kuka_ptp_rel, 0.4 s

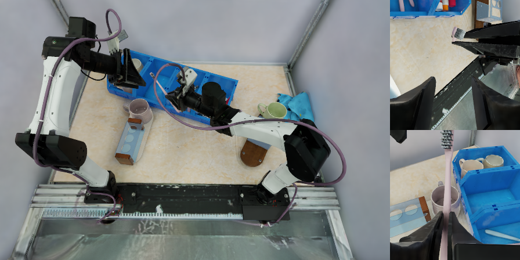R joints 48 86 55 29 -10 -1, 305 74 270, 52 85 -4, 85 -52 0, 9. L joints -3 89 107 -77 46 -3, 295 167 342, 32 -74 -59, -36 -67 64, 45. Camera -184 -14 874, 49 -1 -87, 1 -100 2

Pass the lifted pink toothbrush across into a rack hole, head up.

R: PTP_REL {A1 -0.09, A2 0.04, A3 0.12, A4 -0.22, A5 -0.14, A6 0.16}
R: GRIP(0.0)
L: GRIP(45.1)
